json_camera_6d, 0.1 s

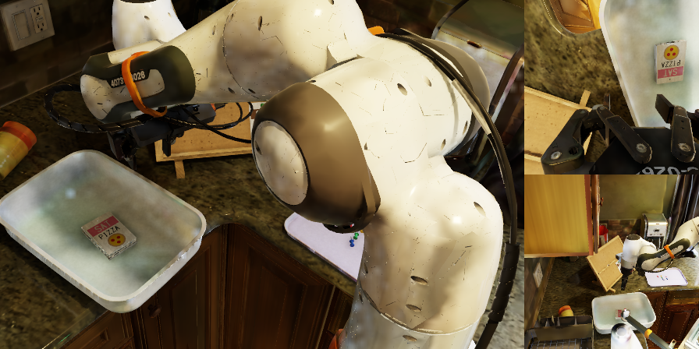R -211 -32 1003, -13 65 75, -82 36 -45, 63. Camera 837, 8 -73 -68
{"arm": {"position": [-0.211, -0.032, 1.003], "rotation": [0.563, 0.669, -0.486, -0.817, 0.360, -0.452], "gripper": 0.063}}

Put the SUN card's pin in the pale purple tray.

{"arm": {"position": [-0.140, -0.071, 1.028], "rotation": [0.399, 0.860, -0.318, -0.884, 0.269, -0.381], "gripper": 0.036}}
